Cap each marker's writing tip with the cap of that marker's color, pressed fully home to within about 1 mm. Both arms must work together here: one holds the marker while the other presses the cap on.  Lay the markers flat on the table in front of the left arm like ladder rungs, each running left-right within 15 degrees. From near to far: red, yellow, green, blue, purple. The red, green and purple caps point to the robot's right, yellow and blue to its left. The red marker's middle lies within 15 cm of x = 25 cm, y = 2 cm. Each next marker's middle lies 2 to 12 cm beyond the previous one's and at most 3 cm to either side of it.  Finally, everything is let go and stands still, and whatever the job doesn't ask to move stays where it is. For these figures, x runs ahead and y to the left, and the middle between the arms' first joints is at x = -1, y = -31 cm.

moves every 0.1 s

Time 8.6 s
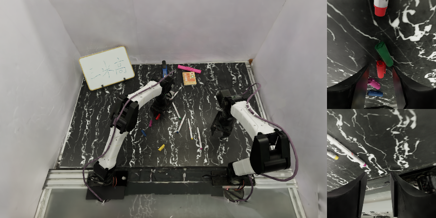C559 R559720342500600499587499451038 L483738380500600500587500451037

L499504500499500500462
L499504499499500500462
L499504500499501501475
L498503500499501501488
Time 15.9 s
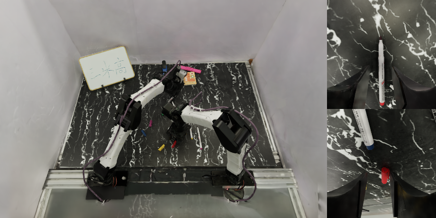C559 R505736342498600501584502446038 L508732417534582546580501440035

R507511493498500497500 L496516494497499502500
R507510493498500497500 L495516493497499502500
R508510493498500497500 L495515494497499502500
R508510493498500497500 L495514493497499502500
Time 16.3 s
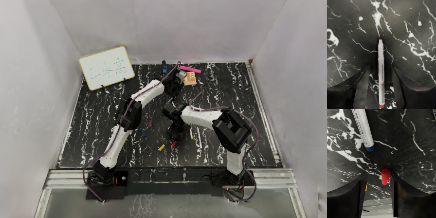C559 R506737342498600501584502446038 L507735416533583545580501440035

R508509494498500497500 L496509495497499502500
R504505497 L497506497
R503504498 L498503498
R503504498 L498502498
R503504498 L498502498
R503504498 L498502498
R503504498 L498502498
R503504498 L498502498
R503504498 L498502498
R503504498 L499502498
R503504498 L499502498
R503504498 L499502498
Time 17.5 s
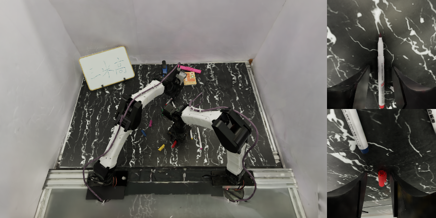C559 R506738341499600500584501446038 L507736416533583544580500440035

R503504498 L499502498
R503504498 L499502498
R503504498 L499502499
R503504498 L499502499
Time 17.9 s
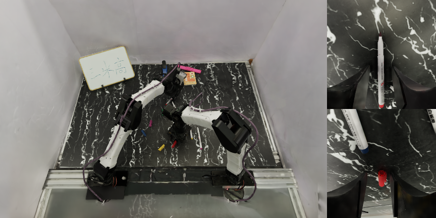C559 R506738341499600500584501446038 L507736415532584544580500441035

R503504498
R503504498
R503504498
R503504498499500498462 L499501500500500500464
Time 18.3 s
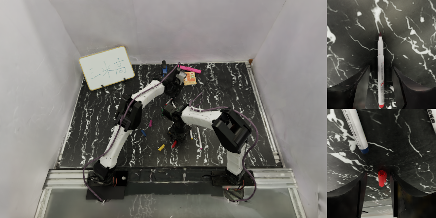C559 R507738341499600500584501446032 L507736415533584544580500441030

R503504498499500498462 L499501499500500500464
R502504499499500499475 L499501500500500500476
R501504500500500499488 L499501500501500501492
R501504500500500499488 L499501500501500501492
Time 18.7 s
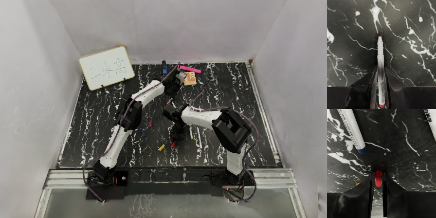C559 R507738341500600499584500446013 L507736415533584543580499441009

R501504500500500499488 L499502500501500501492
R501504500 L498501501
R501504500 L498501501
R501504500 L498501501
R501504500 L498501501
R501498500 L499495500
R501492500 L499489500
R501477503501501500490 L498475499500500500492
R500463505502501501490 L497461499
R497453525509506509490 L494456492498502497492
R493446545517509518490 L495451489499503493492
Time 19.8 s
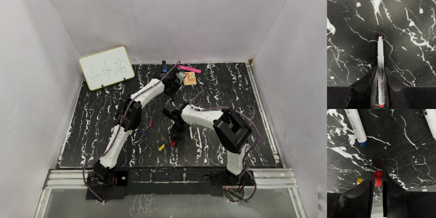C559 R507733342499600500583501445013 L505734412530587539581499441009

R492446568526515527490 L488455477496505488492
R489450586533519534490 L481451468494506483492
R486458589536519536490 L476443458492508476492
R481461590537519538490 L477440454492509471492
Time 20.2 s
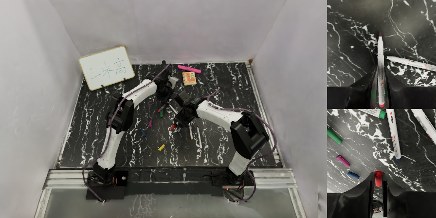C559 R508725363478593528567535434013 L494732398534591524579485441009

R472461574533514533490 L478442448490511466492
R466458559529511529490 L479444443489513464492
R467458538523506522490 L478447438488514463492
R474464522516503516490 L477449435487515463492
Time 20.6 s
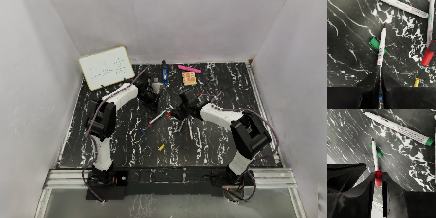C559 R503721376464580548550560437013 L482726381553584508572460443000

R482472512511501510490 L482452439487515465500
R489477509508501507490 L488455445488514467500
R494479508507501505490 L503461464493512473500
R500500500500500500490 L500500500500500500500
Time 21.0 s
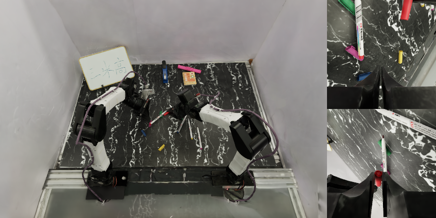C559 R499719377461577551546564439013 L474720365571570489555435448000

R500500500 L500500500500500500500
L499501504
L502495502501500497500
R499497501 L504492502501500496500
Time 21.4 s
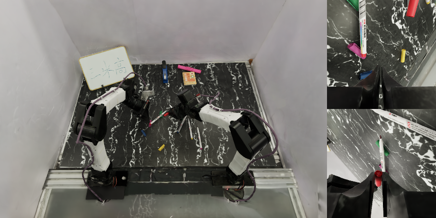C559 R500720377461577550546563438013 L472722364568572489558437448000

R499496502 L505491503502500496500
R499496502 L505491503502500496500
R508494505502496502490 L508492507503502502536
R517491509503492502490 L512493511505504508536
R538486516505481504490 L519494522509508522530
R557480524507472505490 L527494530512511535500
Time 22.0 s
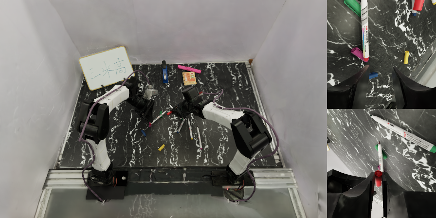C559 R507720381458577548549564440013 L476722368560579488561446442036

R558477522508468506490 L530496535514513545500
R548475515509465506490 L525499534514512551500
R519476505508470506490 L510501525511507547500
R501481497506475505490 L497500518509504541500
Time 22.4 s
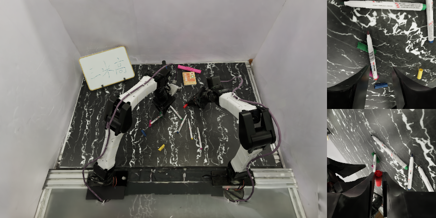C559 R524717388446574541557568454013 L491724379522597496564482426036

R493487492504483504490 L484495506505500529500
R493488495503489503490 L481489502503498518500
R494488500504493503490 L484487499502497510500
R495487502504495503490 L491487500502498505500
